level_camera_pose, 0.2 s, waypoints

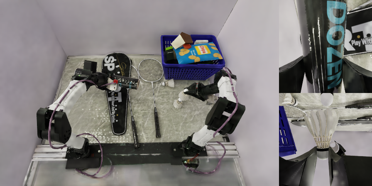R 299 769 481, -59 78 21, -27 5 -96, 20. L -168 759 558, 61 65 45, -16 66 -74, 65. Camera 949, 2 85 52, 100 -2 0
R575692370441578521473505404020 L458690389561565545484566426065

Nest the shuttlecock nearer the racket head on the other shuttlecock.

R574695370436574522468500405000 L458690390561565545484566426024
